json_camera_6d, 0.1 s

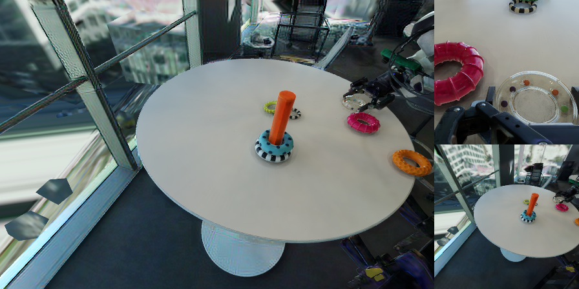R 497 -152 783, -84 50 21, -24 -69 69, 83. Camera 465, 0 -70 -71
{"arm": {"position": [0.497, -0.152, 0.783], "rotation": [-0.490, -0.524, -0.697, -0.239, -0.688, 0.685], "gripper": 0.083}}

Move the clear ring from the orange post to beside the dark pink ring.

{"arm": {"position": [0.496, -0.151, 0.783], "rotation": [-0.493, -0.520, -0.698, -0.244, -0.688, 0.684], "gripper": 0.043}}
